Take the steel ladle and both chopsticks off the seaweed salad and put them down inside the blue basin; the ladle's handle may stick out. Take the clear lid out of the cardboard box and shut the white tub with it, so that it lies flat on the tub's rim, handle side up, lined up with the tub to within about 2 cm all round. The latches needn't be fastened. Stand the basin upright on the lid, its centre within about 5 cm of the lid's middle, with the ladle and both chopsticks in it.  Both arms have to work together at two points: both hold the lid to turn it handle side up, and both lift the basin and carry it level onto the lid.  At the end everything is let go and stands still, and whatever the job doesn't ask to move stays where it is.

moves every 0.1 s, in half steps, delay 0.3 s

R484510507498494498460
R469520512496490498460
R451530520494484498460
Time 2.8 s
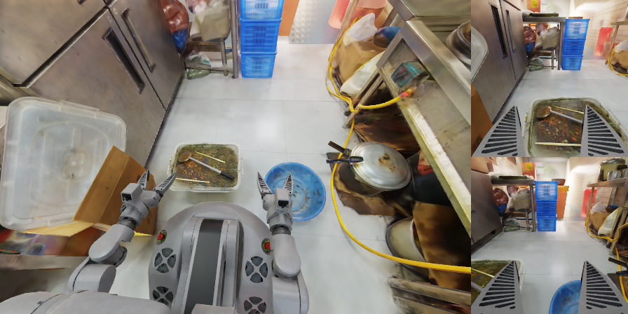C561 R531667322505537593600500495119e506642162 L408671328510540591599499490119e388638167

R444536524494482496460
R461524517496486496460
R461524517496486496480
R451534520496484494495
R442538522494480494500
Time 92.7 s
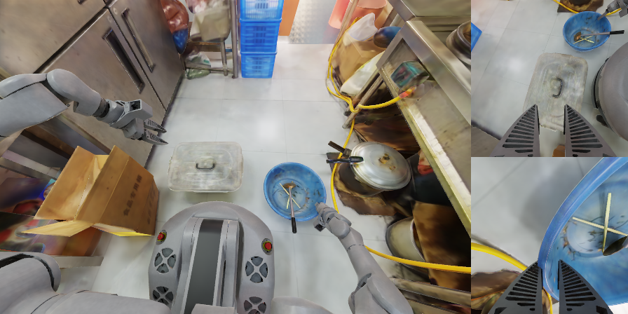C561 R618771312524587543422491561027e572642216 L416643355530593524523517404048e346556268

R500504496500500500476
R500504496
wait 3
R498500498498500500505 L514514497498504502496
R498496498 L528526496496510502500
R498494500498500498500 L541542491494514504500
R498492500 L549550488494518504500
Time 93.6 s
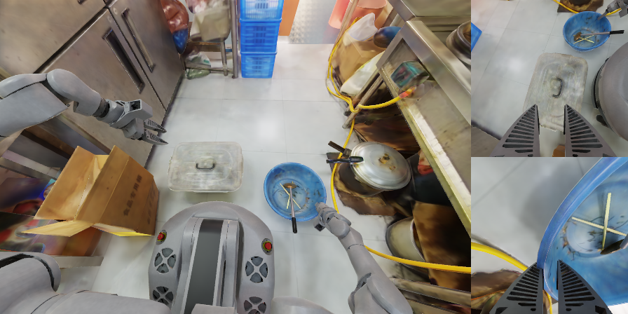C561 R618771312524587543421491561025e572642216 L417643355529593523523517404048e346556268

R498494502 L539538491496514502500
R500492504 L537538491496512502500
R500490506 L545546491496516502500
R498488506500500500500 L553552486494518504500
R499490508 L533534491496512502500
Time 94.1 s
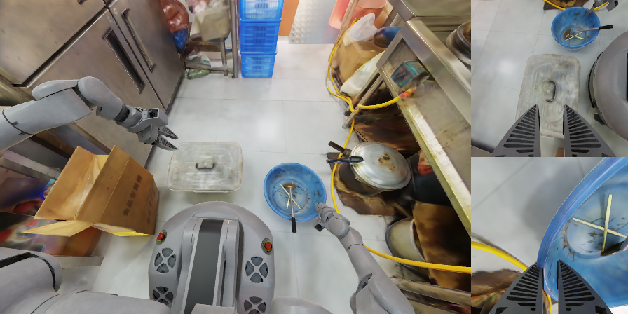C561 R617771312525587542421493561026e573641215 L426652353529594516511514402045e351557276

R499488508 L533534491498512502500
R499486508 L543544491496514502500
R499486508500502500500 L553552486496518502500
R499488508 L535536491498512502500
R492492521502496500500 L535536489498512502500e522524526
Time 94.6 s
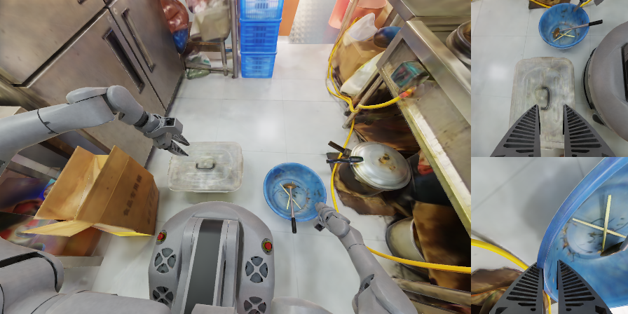C561 R617769312525588542420494560026e574640215 L437662351529595509499510401045e357559284

R486494531502492500500 L543544489498514502500e528530532
R481494538502490502500 L552558476494516502500
R484494529502494502500 L537536485496512500500
R486494531502492502500 L537534487498512500500
R483494535502490502500 L543544487498514502500
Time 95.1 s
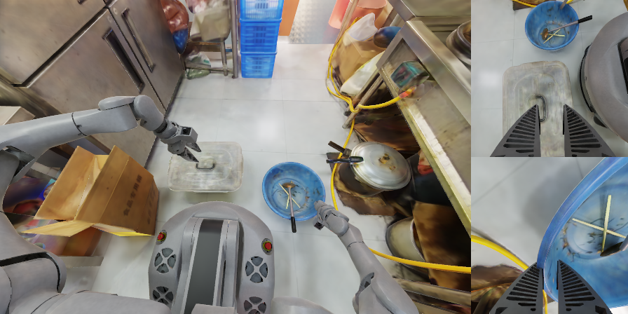C561 R615768314524588542418495557026e574640216 L447673348528596504487507401045e364564292

R479494540502490502500 L553554482498516502500
R484494531502494500500 L535536487500510500500
R484494531502492500500 L535536485500510500500
R481494536502490502500 L545544485500514500500
R477494538502490502500 L553552480498516500500
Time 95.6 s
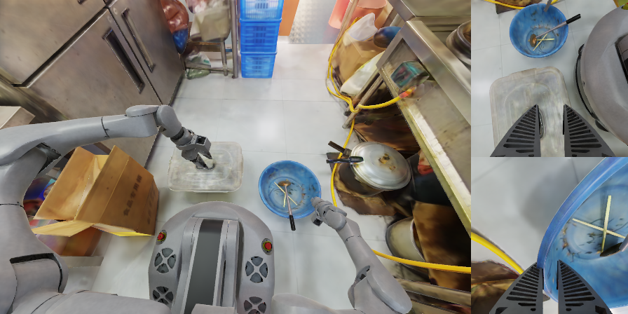C561 R611768320520588544414495551026e573641220 L458683344527596499476505403045e373568298

R486492531502494502500 L535536487498510500500
R484494531502494502500 L535536485500510502500
R481494536502490500500 L545544483502514502500
R475494540502488502500 L552552476500516500500e541544517
R484492529502494502500 L535534485500510500500e525536510
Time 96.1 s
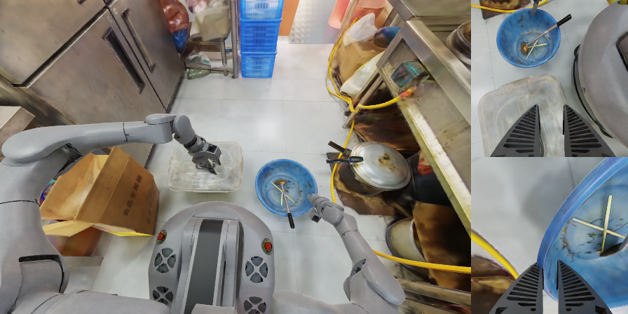C561 R608768326517588545410495544026e572642224 L467693341527596495467504406045e381574303

R486492531502494502500 L534538477498508500500
R480494534502492502500 L545546481500512500500
R477494540502490502500 L553552478502514498500
R482492529502494502500 L535536483502510498500
R484492531502494502500 L533536482502510500500
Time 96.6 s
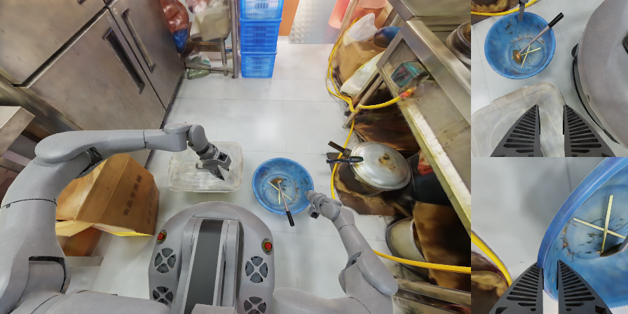C561 R604768332513588546407495536026e570643228 L477703337525597493458505410045e389581306

R480494534502492500500 L543546483504512500500
R475492540502490502500 L552554476502514500500
R480492530500494502500 L535536481500510500500
R484492529502494502500 L533536482502510500500
R480494534502492502500 L539548483506512500500
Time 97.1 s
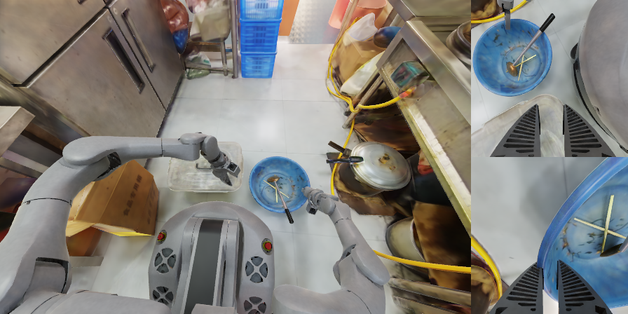C561 R599768338510587547404495529026e568644233 L487714333525597493449507414045e399588307

R477492538502490502500 L548556476506512498500
R482490531502494502500 L535536481504508498500e526534494
R488494525502496502500 L531540484504510500500
R488496523 L535554483506512500500
R486496525502496502500 L540562477508512499500
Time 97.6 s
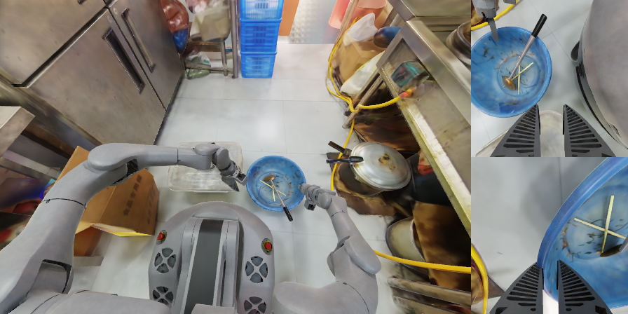C561 R595768343506588548403495522026e565645239 L496724329525597494441510420045e409596306

R490496521 L529540482506508500500
R495498516 L525542484508508499500
R497500512 L527558492512512499500
R497500512502498502500 L529564486510512499500
R497498512 L523538488506508498500
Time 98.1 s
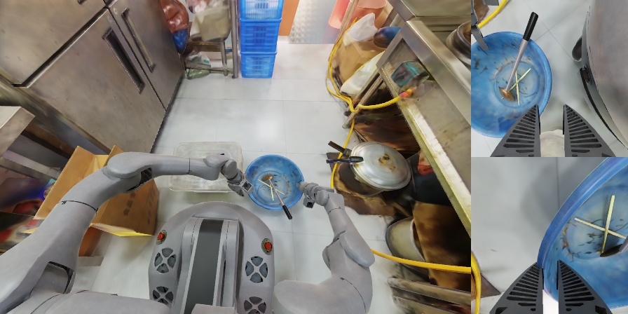C561 R593769346504588548402494519025e563645243 L503736326524597498435515425045e417604304

R497496512 L517532489508506497500e511530487
R497498512 L514536495510506499500
R497498512 L511536491508504499500
R497498510502500502500 L512528495506504500500
R499496510 L508522495504504500500
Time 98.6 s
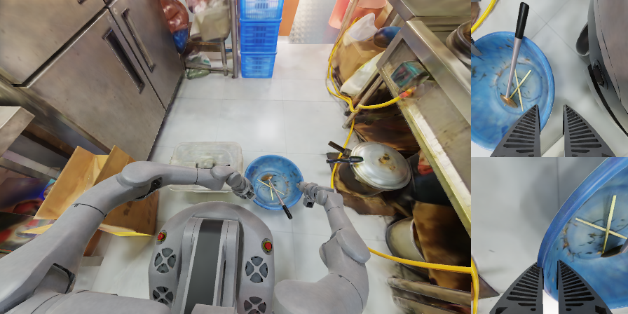C561 R593770346503588548402494518025e562646245 L508748325525597505430522432045e423611300

R499496510 L510516497506504500500
R497496510 L508514499506504500500
R497496508 L506512500
R497496508 L504512502504502498500
R499498508502500502500 L506510500
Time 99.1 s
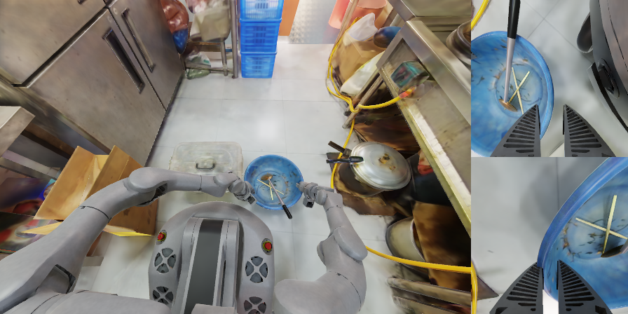C561 R593771347503588548402493518026e560646246 L510754324526596509428525436045e426615298

R497498508 L504512498504502500500
R497498508 L504510502
R497496508 L504504500
R496496506
R496498506
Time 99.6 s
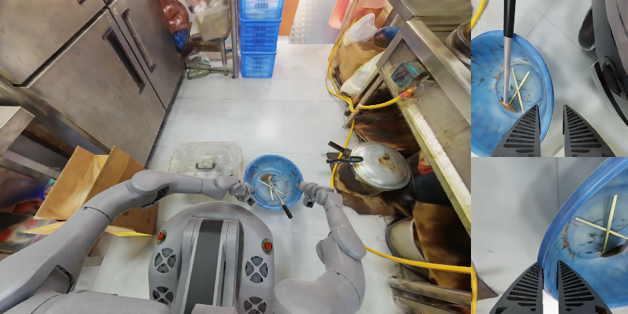C561 R593771347502588548402493518025e560646246 L511756324526596511427527437045e427617297

R496498506
R496496506
R496496506
R496496506
R496498504
R496498504
R496496504
R496496504
R496498504
R496498504
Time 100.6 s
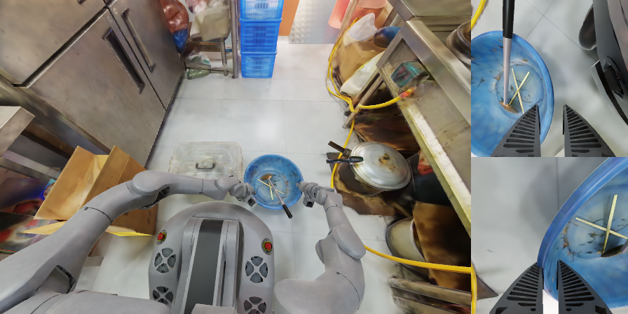C561 R593771347502587548402493518025e560646247 L511757324527596512427528438045e428617296

R498498504
R498498504
R496498504
R496498504
R498498504502500502490 L504512504504500496500
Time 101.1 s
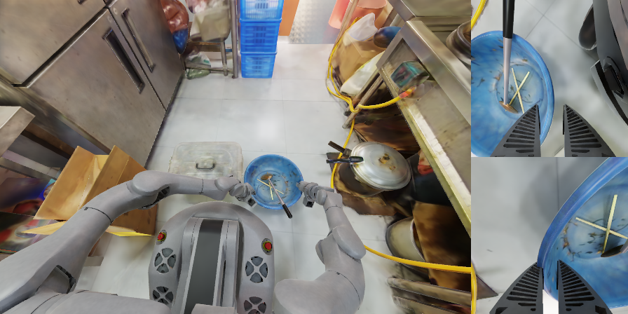C561 R593771347502587548402493518025e560646247 L511757324527596512427528438045e427618296

R498498504 L508526505509500489500
R496498504 L506538504507500491500
R496498504 L504540502504500494500
R496498504 L506526502
L506522498
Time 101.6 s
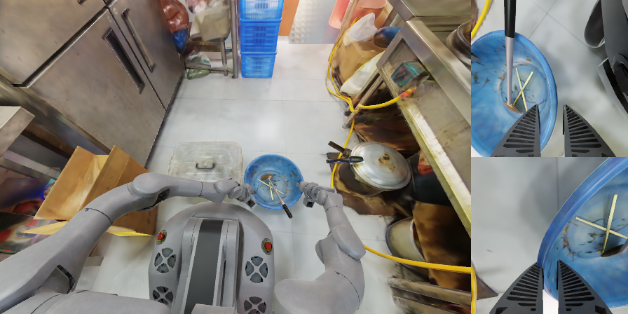C561 R593771347502587549402492518025e560646247 L513760325531594516428534439045e427620295

L510520501
L510520499
L508516497
L506508498
L504508500
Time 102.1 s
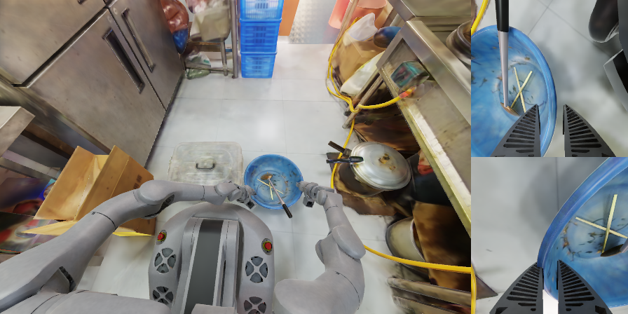C561 R593771348502587549402492518025e560646247 L514766326533593517429536440045e430625291

L504510500
L504510500
L506510500
L506510500
L504506498500500500460
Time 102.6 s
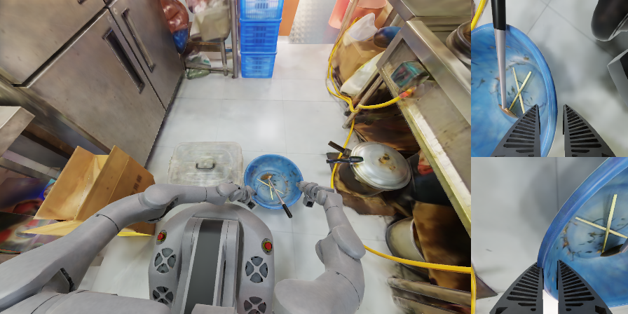C561 R593771348502587549402492518025e560646247 L515769327533593517429536440045e433627288

L502502498500500500460
L504498502500500498475
L504498502500500498475
L504498502500500498475
L504496502
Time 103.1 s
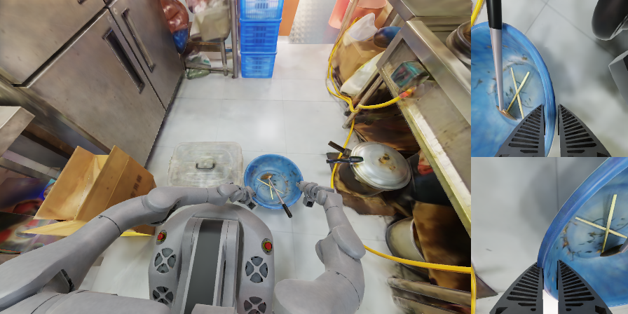C561 R593771348502587549402492518025e560646247 L515771327532593517429536440025e436628286

L504496500
L504498500
L504498502
L504498500
L504498500
hold
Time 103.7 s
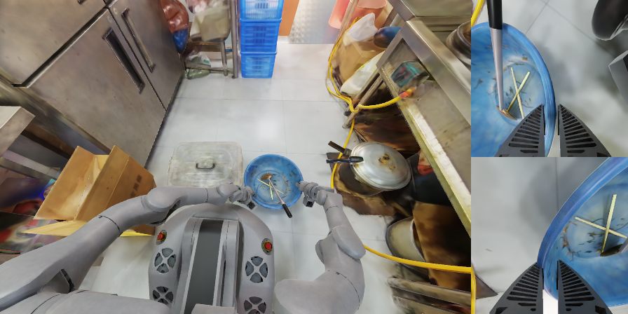C561 R593771348502587549402492518025e560646246 L515771327533593517429536440025e435628287

L504498500
L504498498
L504498498
L504498498
L504498498
hold
R504480498 L506478498
R506462498 L510460499
R510438499 L512436501
R512424499 L514420499
R512406497 L514400501
R510394497 L512388501
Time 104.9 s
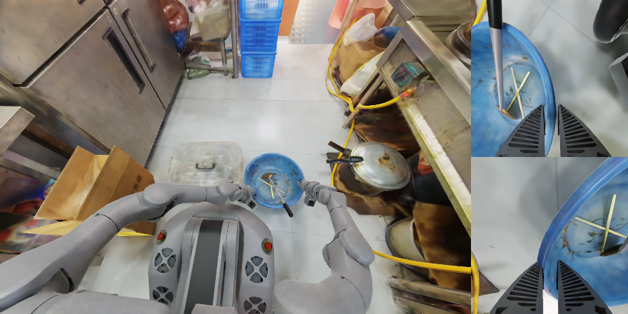C561 R594765348502587549402492518025e565643243 L516766327533593517429536439025e432624290

R506386498 L506382502
R500386496 L500380502e454442533
R490386497 L490380503e450444530
R482388497 L482384503
R470392498 L468386506502504500490
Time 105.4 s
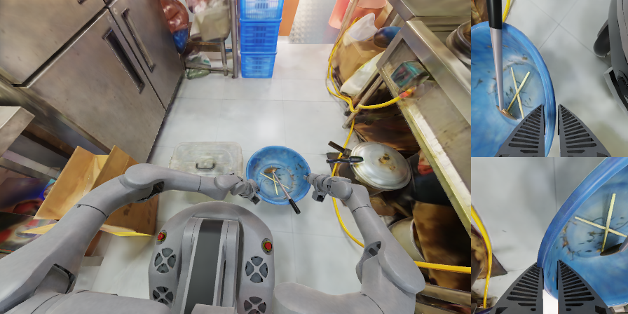C561 R596739348502587549402492519025e579631234 L518740326533593517429536439025e423610300

R458396499 L457390509
R444404500498500498490e509476491 L441396512
R434410501e502494498 L431404515500502500490
R411442493498502502490 L411424513498504502490
R404450497 L401434517e393458486
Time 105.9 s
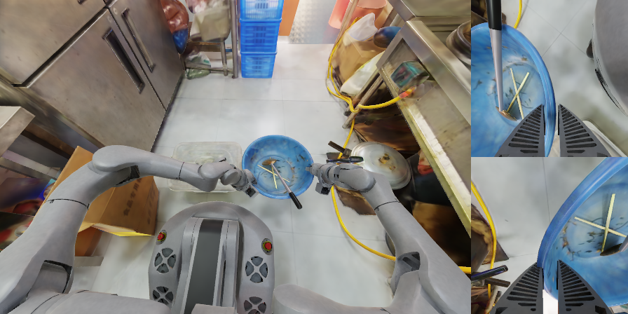C561 R589710349503587550402492519025e586617229 L511712328534593517429537440025e408595306

R412462503500502500490e483540515 L409452519500502500490e402472481
R426472508e474556522 L423468522502502500490
R424490502 L425476516
R450492502498500500490 L451482512
R452488506500502500490 L451484518502502500490
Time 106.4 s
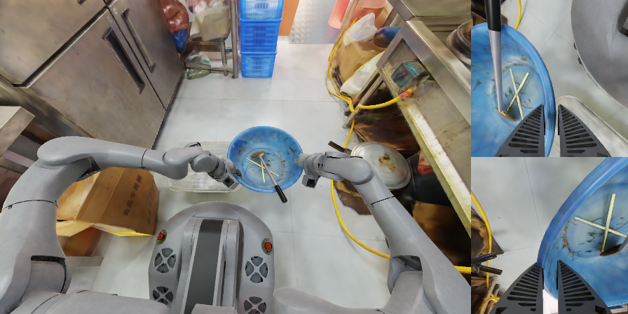C561 R569694350504587549403493522025e585619231 L491696331534593515427536442025e386583305

R438488507 L437486519
R426488508502502502490e478530524 L425486518502502500490e429496463
R450488508 L449488514e450500472
R448494506 L451494510500502498490
R436496505500502500490 L437496511
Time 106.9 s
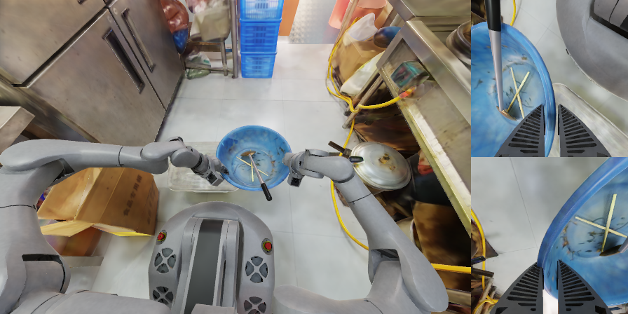C561 R554693350505587548403493523025e580627236 L475692333533593515426536444025e372579299

R424492508e486506533 L425494514500502500490
R448492508e502486524 L449494512
R455484513502502500490 L453492516
R439490511502504500490 L439496515502502500490
R425492512e491488541 L427498515
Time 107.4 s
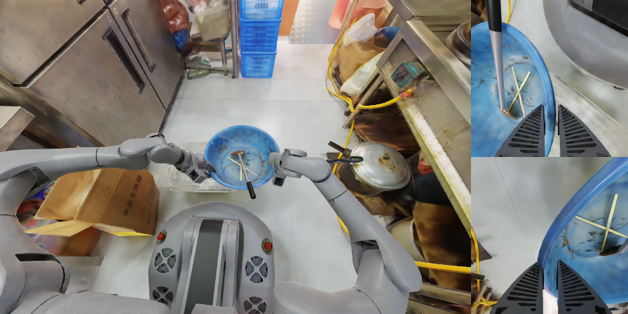C561 R539693351506588548403493525025e576632241 L461692335534593514425536445025e359578291

R449490512e506472532 L451496510500502500490
R455476521504502502490 L455494513e474508470
R437488517 L439500511500504500490e469510462
R427486517504502502490 L430508505
R451478520 L454504505
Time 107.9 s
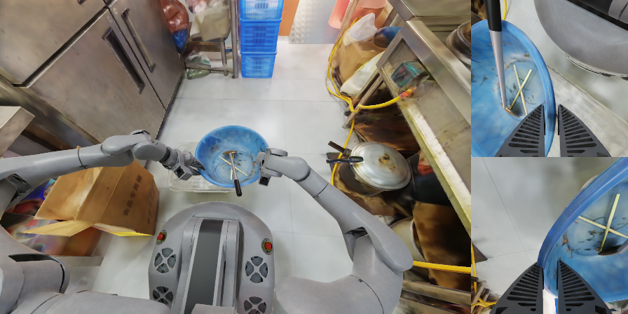C561 R526693351507588547404493527025e574630249 L447691339534593514424536447025e352577283

R451476522506502500490e496458550 L454502507500502498490
R435490515e487450563 L436506507
R426474530506502502490 L429504511
R448472530506502502490 L453504510500500500490
R448482524506502502490 L452506508500502500490
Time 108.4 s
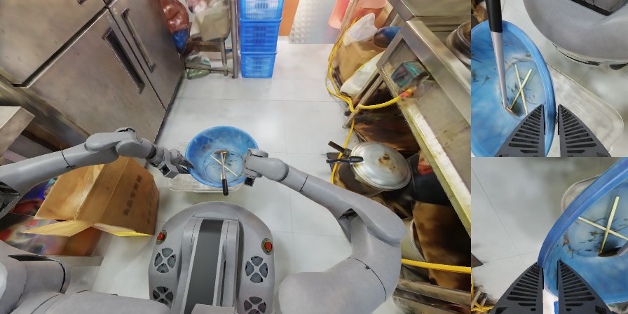C561 R512696351508588546405494529025e573622260 L432692341534593513422536449025e346578276

R437492519 L438508509
R433492519e460466559 L438508507500504500490
R435496519504502500490e456470555 L440514506
R441494520 L446516506
R451498516 L454516501
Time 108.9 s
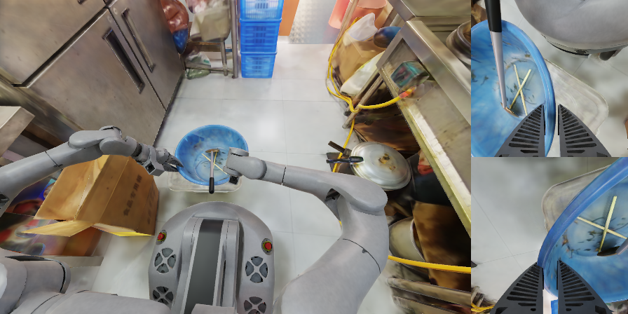C561 R497696353508588547405493531025e566616272 L417693344535593513421536450025e343578271

R463508511502502502490 L466520499498502500490
R471512508e474480526 L474524498
R476512506e480472526 L481524493
R483496517 L488516499
R489494515 L492510499
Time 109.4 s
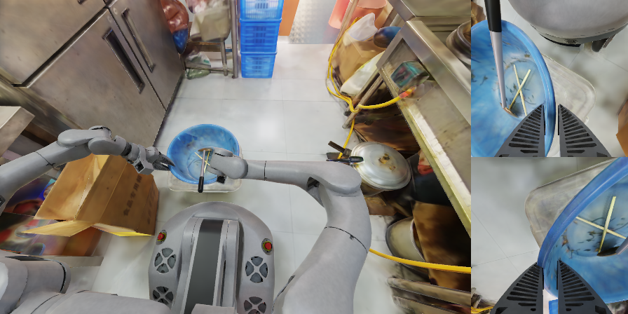C561 R486699354509588547406492532025e557613281 L405697347535593513421537451025e342579270

R491500511e491474515 L496512494
R491504509e489466519 L496514494
R493496515 L498514496
R493496515 L498512496
R495500510e489476513 L500514494
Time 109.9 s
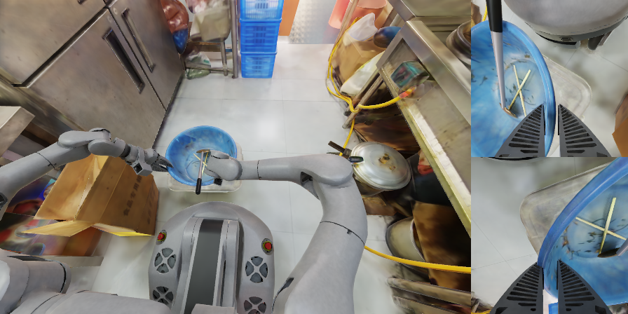C561 R483702354509588547406493533025e554609285 L402700347535593513420536452025e343580271

R497504508e489470515 L499516492
R497496512 L502512494
R497496508502500500528 L502508494498502500528
R498496506502500500528e496490504 L503506492498502500528
R502496506502500500518 L502506494498500500524
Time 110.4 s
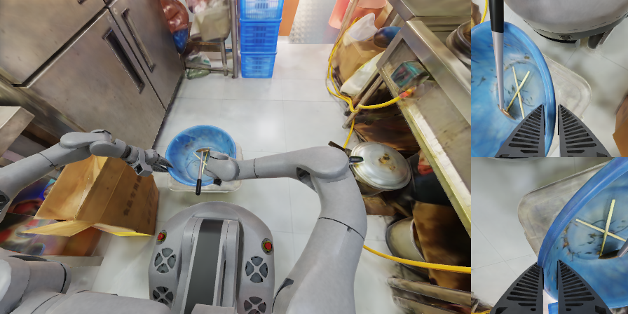C561 R482704355509588547406492533025e552604288 L402702348535593513421537451025e343580271

R507496508 L498506494498498500505
R506498506 L498506494
R506498504 L498502498
R504498504
R504498504
